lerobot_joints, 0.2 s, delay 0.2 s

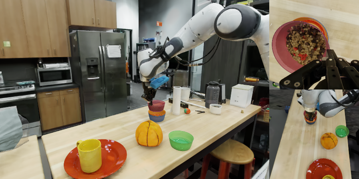R joints 8 22 -4 -102 -12 126 1, 656 7 131, 4 -20 -98, -17 96 -20, 2. Camera -49 645 463, 78 -57 -24, -59 -81 -2
{"j1.pos": 8.0, "j2.pos": 22.3, "j3.pos": -4.3, "j4.pos": -102.2, "j5.pos": -12.4, "j6.pos": 126.4, "j7.pos": 1.2, "grip.pos": 2}

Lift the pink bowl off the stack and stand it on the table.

{"j1.pos": 13.4, "j2.pos": 22.8, "j3.pos": -2.8, "j4.pos": -100.5, "j5.pos": -13.1, "j6.pos": 123.9, "j7.pos": 8.6, "grip.pos": 0}
